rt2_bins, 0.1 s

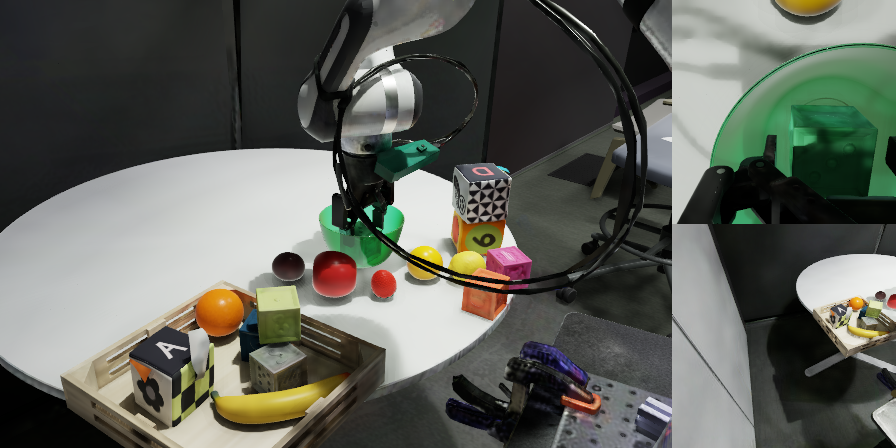R 560 -384 47, -1 -1 -100, 20 98 -1, 80. Camera 102 525 570, 44 -78 -44, -87 -49 0

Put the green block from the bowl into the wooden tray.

0 128 128 129 128 128 128 22
